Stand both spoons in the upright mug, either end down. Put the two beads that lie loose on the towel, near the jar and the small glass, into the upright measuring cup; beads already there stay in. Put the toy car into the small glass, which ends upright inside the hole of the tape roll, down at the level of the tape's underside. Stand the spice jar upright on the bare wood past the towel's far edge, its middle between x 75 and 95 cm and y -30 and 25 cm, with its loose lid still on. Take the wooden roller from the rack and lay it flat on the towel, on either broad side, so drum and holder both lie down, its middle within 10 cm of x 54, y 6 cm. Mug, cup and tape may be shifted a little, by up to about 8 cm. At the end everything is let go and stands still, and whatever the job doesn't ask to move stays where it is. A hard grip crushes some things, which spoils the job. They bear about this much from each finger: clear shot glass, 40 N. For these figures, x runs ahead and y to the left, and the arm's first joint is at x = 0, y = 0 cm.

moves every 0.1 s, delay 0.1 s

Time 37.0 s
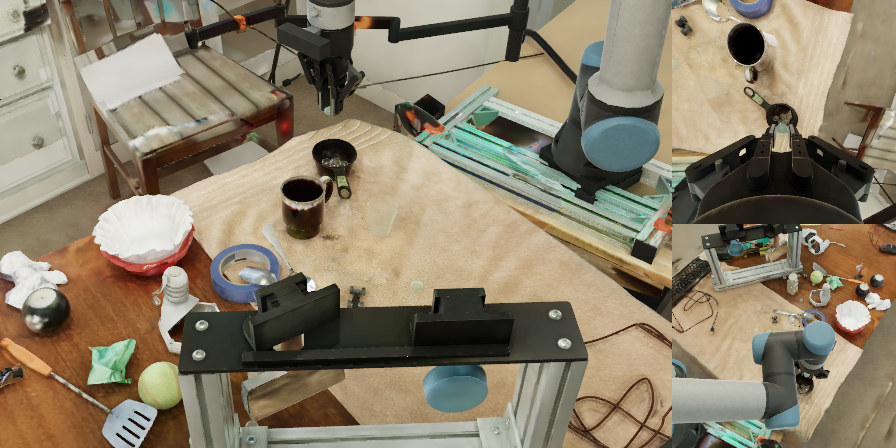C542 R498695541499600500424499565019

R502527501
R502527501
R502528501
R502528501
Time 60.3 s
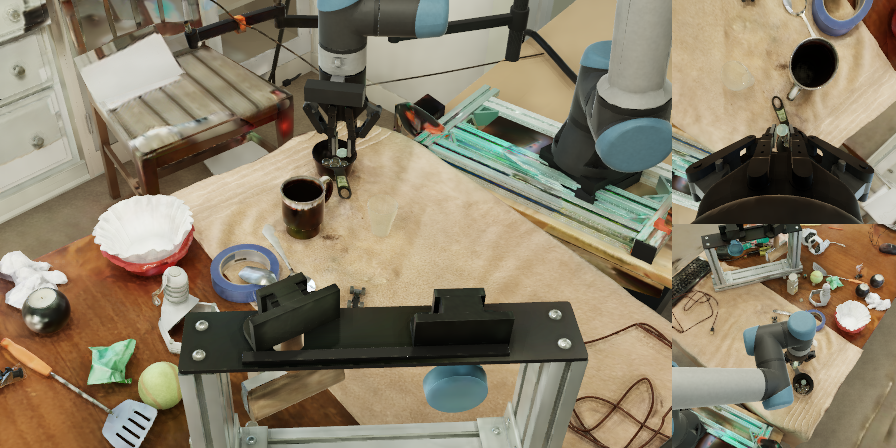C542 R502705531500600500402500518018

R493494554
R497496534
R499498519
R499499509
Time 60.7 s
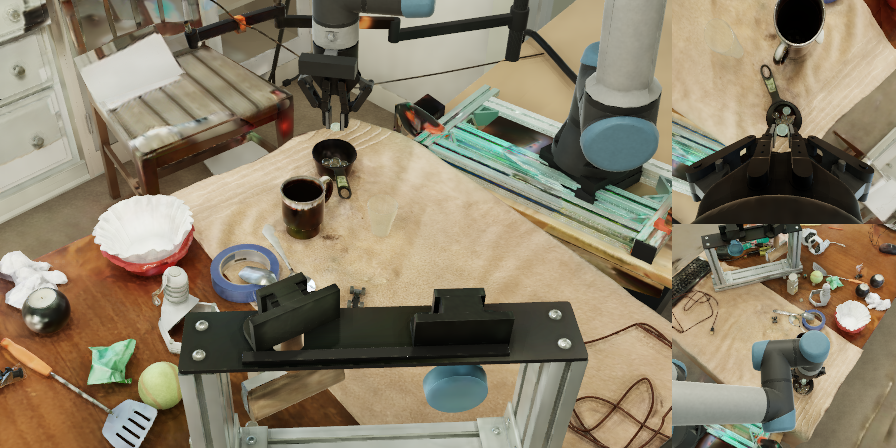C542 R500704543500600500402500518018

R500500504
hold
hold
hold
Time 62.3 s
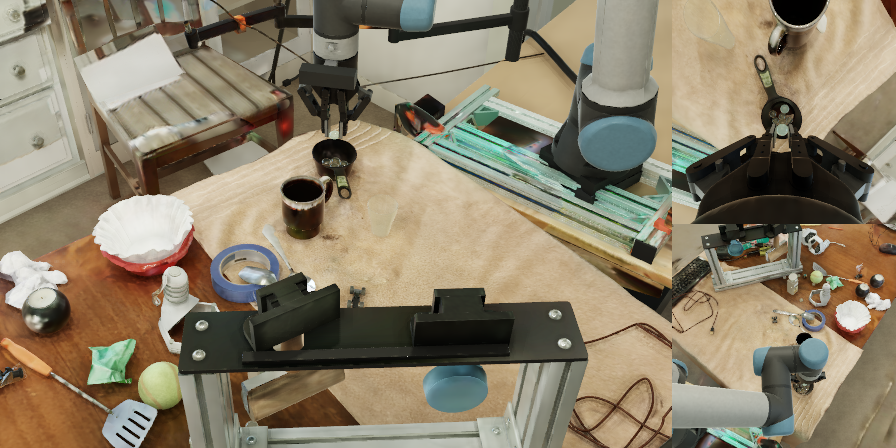C542 R500711544499600500402499518018

R502531498
R502532498
R502532498
R502527498
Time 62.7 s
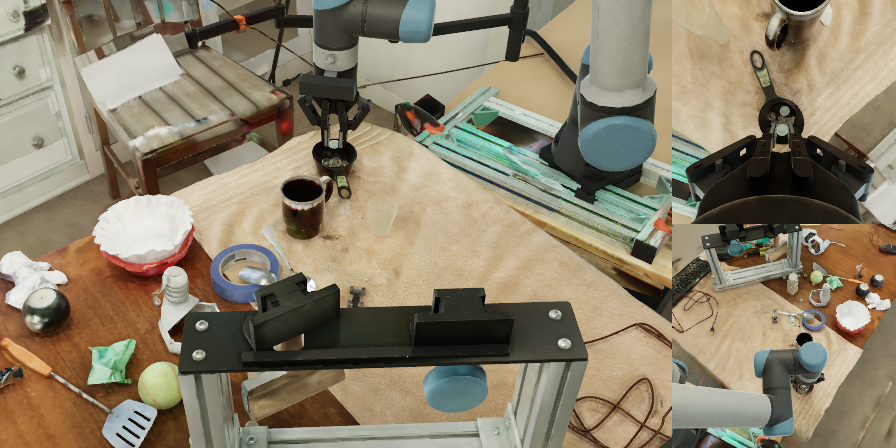C542 R499717544499600500402499518018

R502522498
R503518498
R503514498499500499514
R503512498499500499513
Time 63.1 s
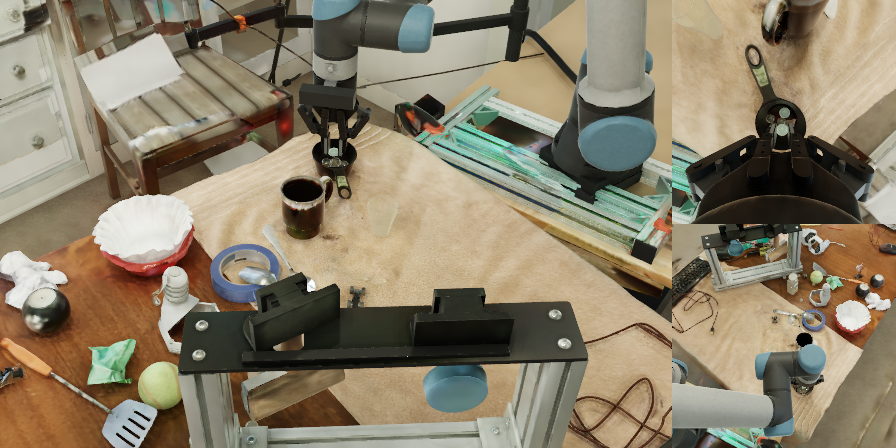C542 R499720544499600500402499518018

R503510498499500499513
R502509498499500498513
R502502499500500498509
R502496499
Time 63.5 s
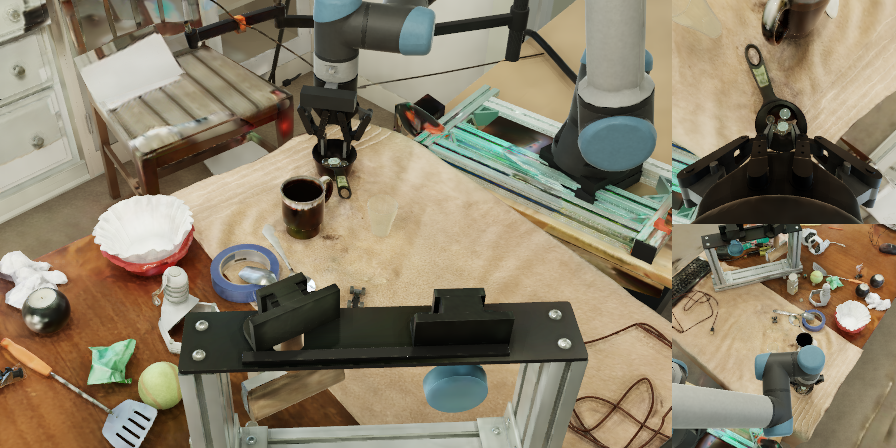C542 R500721544499600500402499518031

R502489499
R501484499
R500478499
R500478499
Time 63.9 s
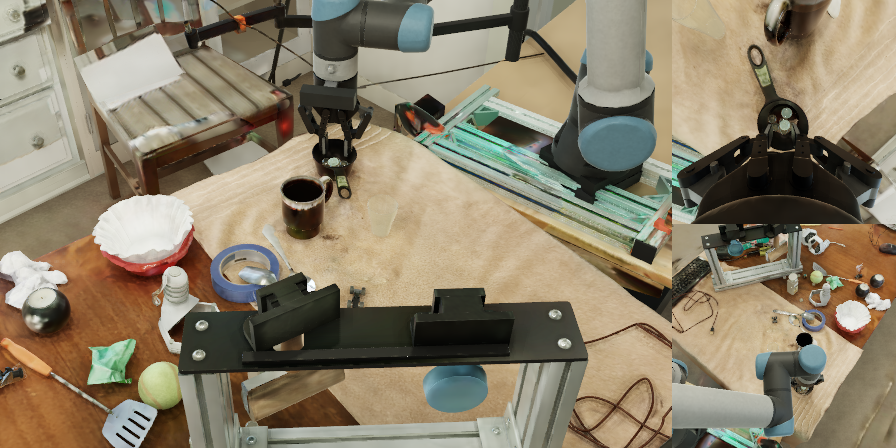C542 R500719544501600500402500518031

R499476499
R499475499
R499474499
R499473499
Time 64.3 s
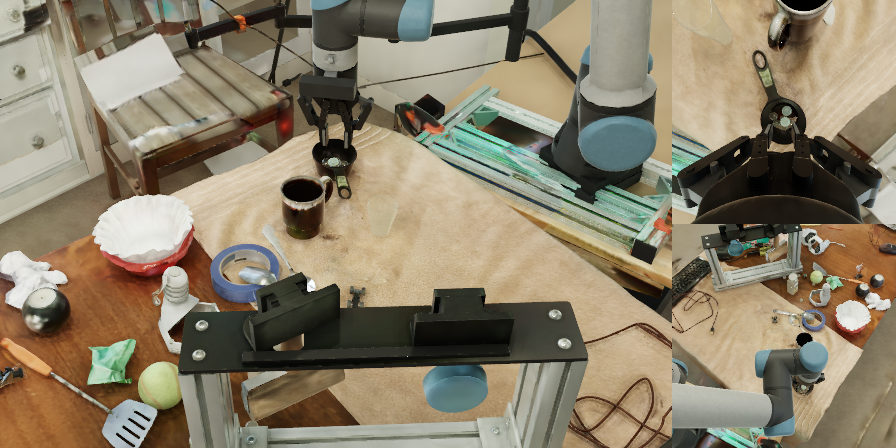C542 R500714544501600500402501518031

R499472499
R499475499
R499480499
R499486499
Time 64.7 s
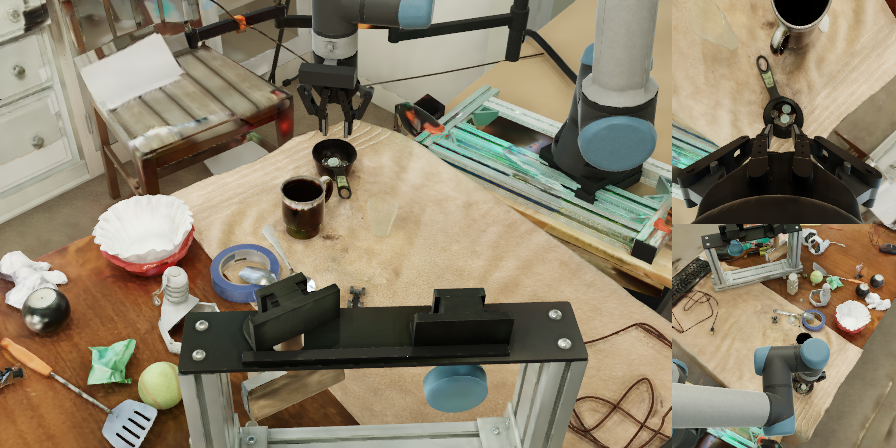C542 R500709544501600500402501518031

R499491499
R499494499
R499495499
R499496499
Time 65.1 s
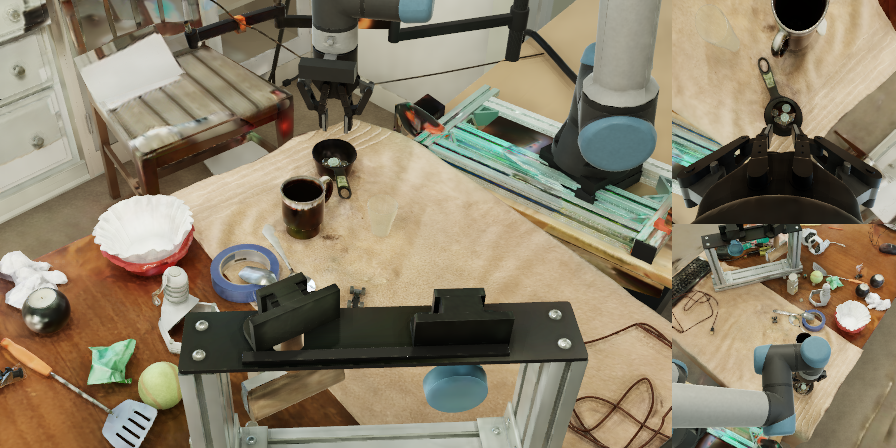C542 R500707544501600500402501518031

R500497499
hold
hold
hold
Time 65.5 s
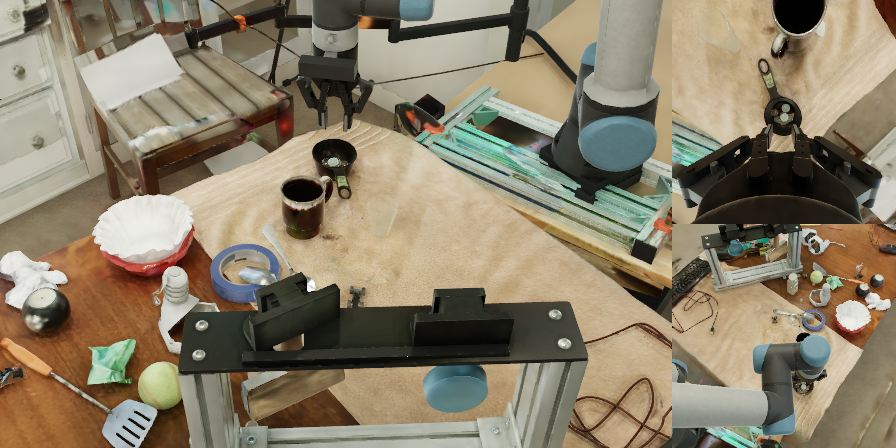C542 R500706544500600500402500518031

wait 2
R496501495499497500500
R486499482499490499500
R472496460497478499500
R458495433496465498500
R448495404495452496500
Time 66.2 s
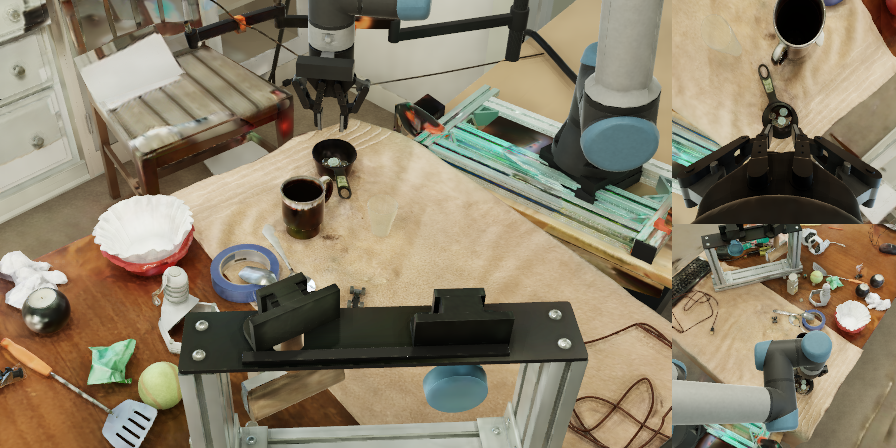C542 R497704540500600500401500511031

R444497378494442496500
R456500398495452496500
R461502382495448496500
R469505371494446496500
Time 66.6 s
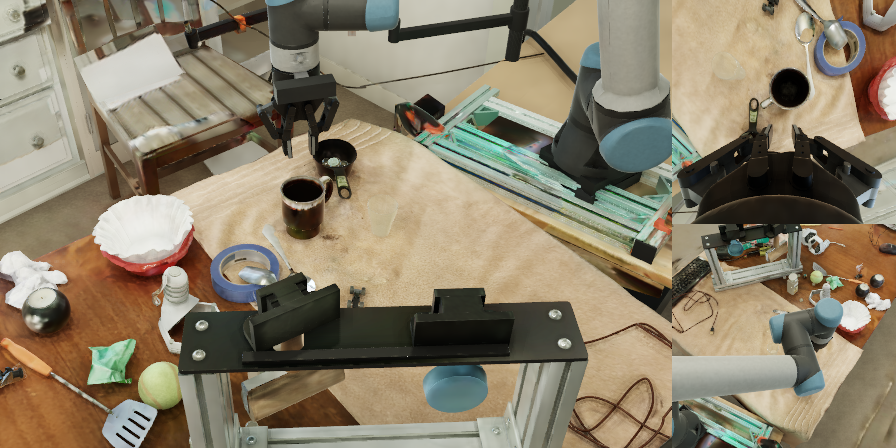C542 R484702516502600496405501470031

R478506395495457496500
R485509385495455496500
R493511386495456496500
R498512390495458496500
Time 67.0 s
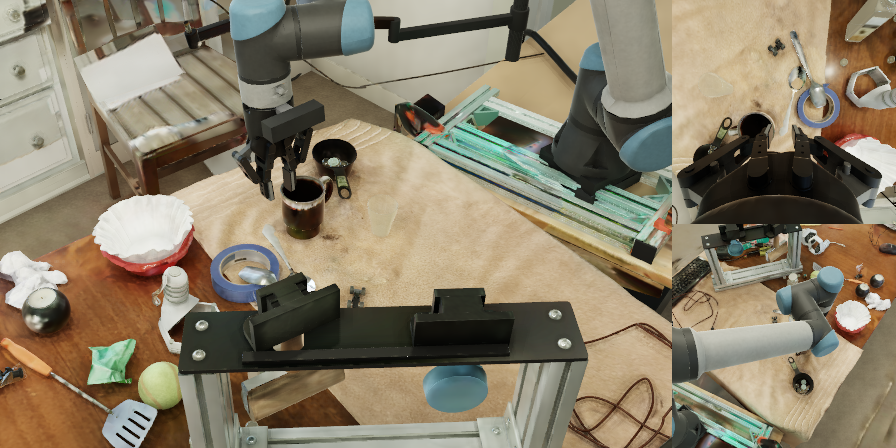C542 R478701486507600493427501432031

R502512409496465496500
R503512437497476497500
R503511462499486497500
R502510480500493498500
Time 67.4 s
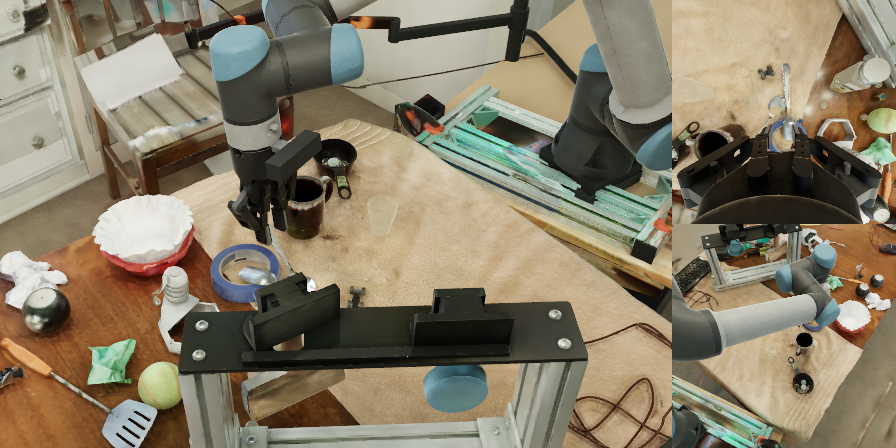C542 R478702467510599493446499416031

R501510490500497498500
R501510495
R501510498
R501509499
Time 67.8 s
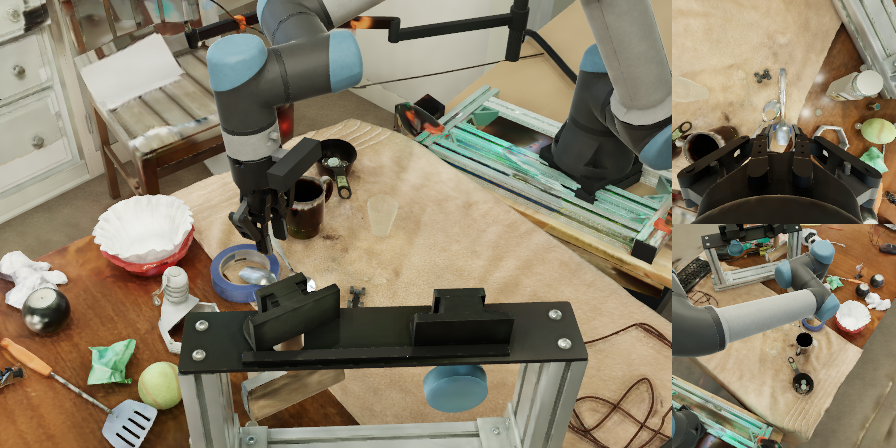C542 R478703463511599493450499414031

R501507500
R500504501
hold
hold
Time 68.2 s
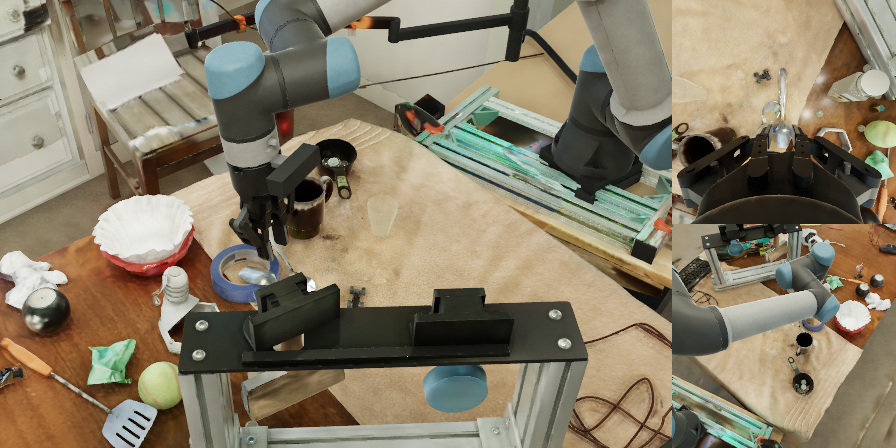C542 R478705463512599493450500413031

R500498501
R500498501
R500498501
R500498501
R500498501
R500498501
R499498501
R499498500
R501503499501499502492
R502509498502499504492
R504514497503499506492
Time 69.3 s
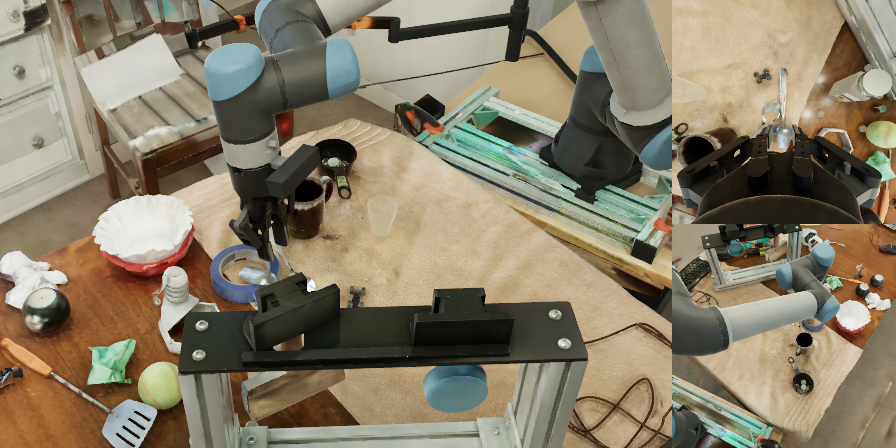C542 R478706463512599493450500413031

R505518495503499507490
R506520494504499507500
R507520494504499508500
R507519494504498507500
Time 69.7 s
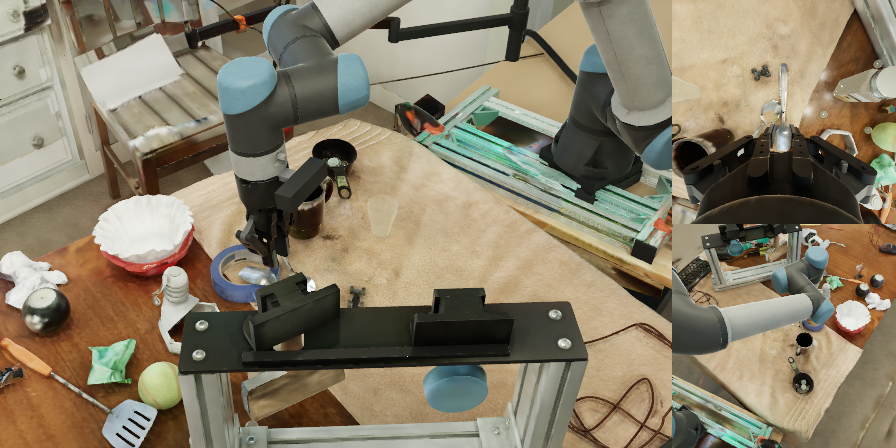C542 R479710463507600496450500413021

R507519494504498507500
R506517494503498506500
R504516495502499505500
R503516496501499503500
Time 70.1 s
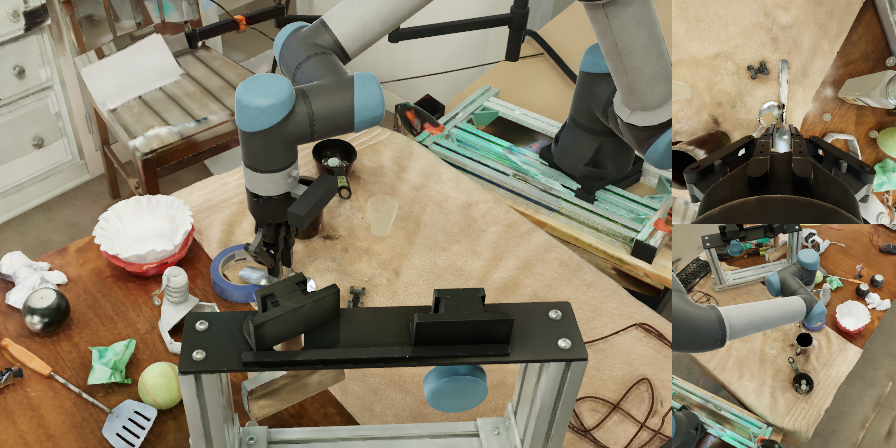C542 R480714462501600499451500413021

R502516497
R502517497
R502518497
R503518498
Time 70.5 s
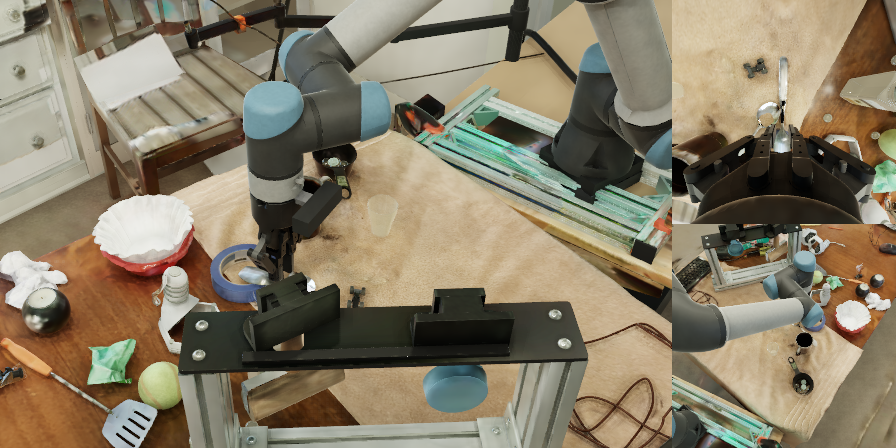C542 R480717461499600499451499413021

R503517498
R503516498
R502515498
R502515498
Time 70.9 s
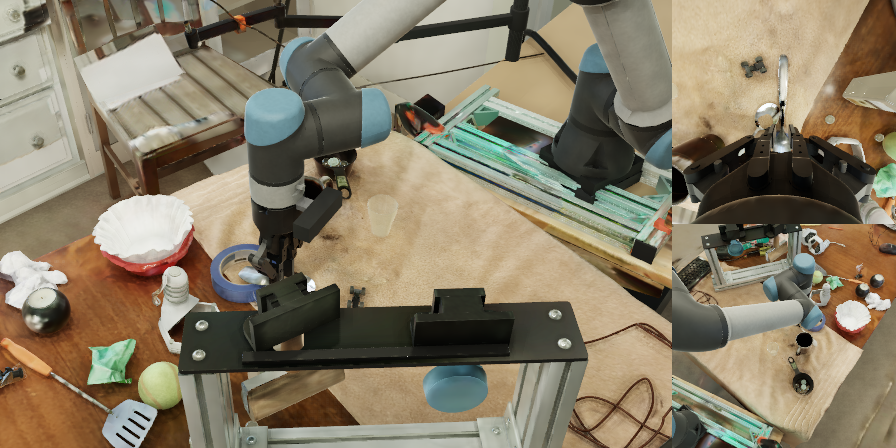C542 R480719461499600499452499413021

R502514498
R502514498
R503513498
R503512498
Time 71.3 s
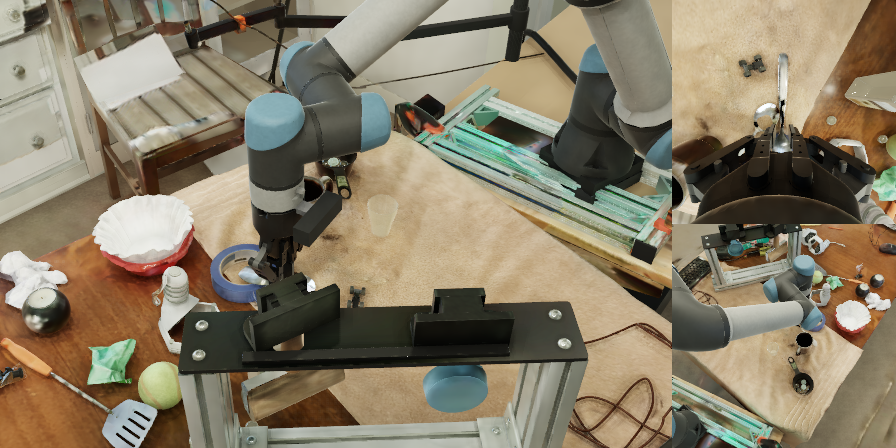C542 R480721461499600499452499413021

R503512498
R502511498
R502511498
R502511498
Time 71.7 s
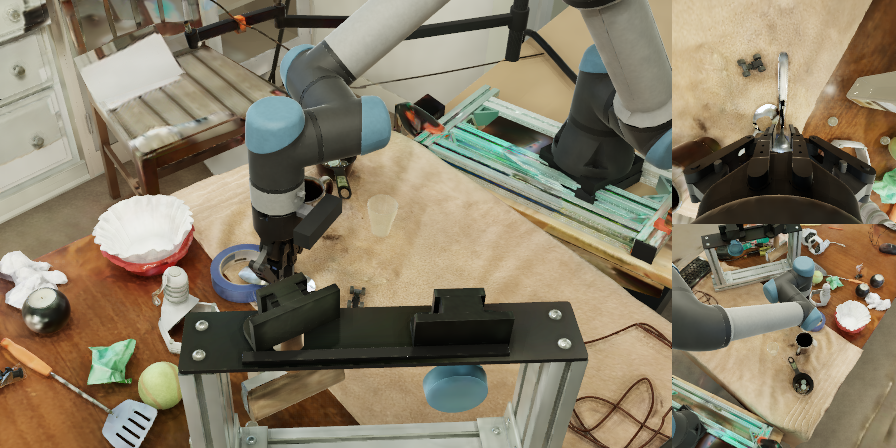C542 R480722461499600499452499413021

R502511498
R503511498
R503511498
R503511498
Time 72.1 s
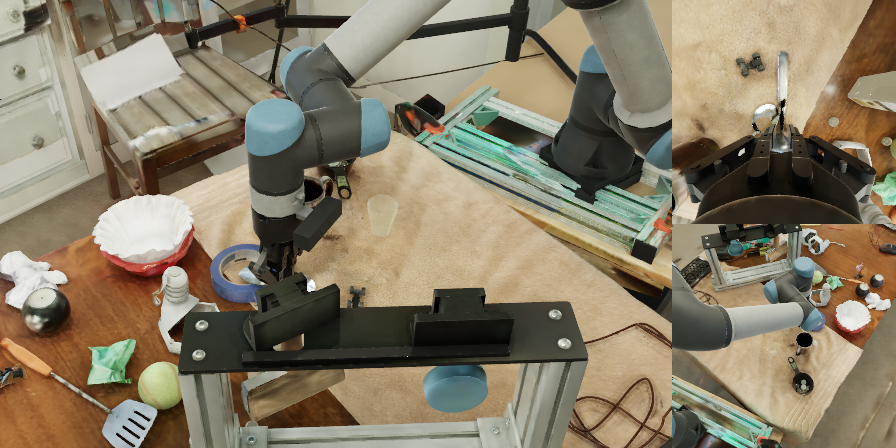C542 R480723461499600499452499413021

R503511498
R502511498
R502510498
R502509498
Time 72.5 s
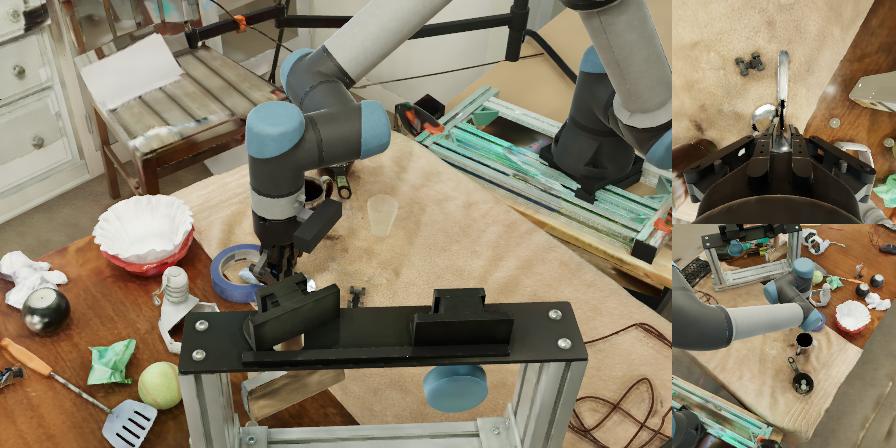C542 R480724461499600499452499413021

R503508498
R503508498
R502507498
R502505499
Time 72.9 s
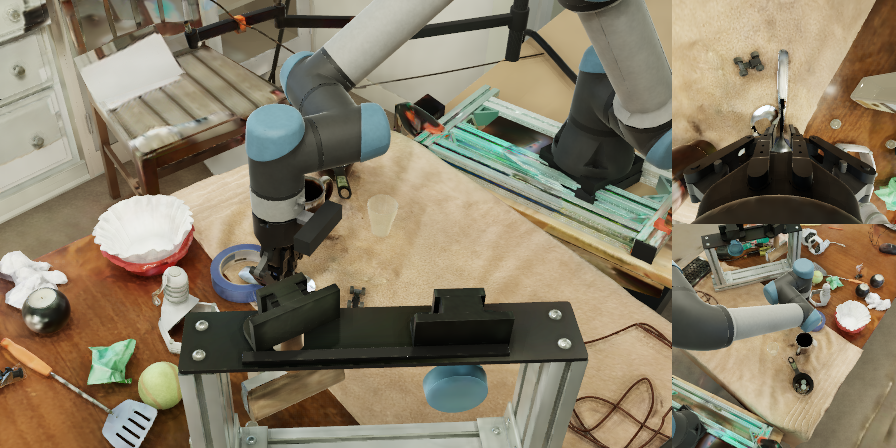C542 R481725461500600500452499412021

R501503499
hold
hold
hold
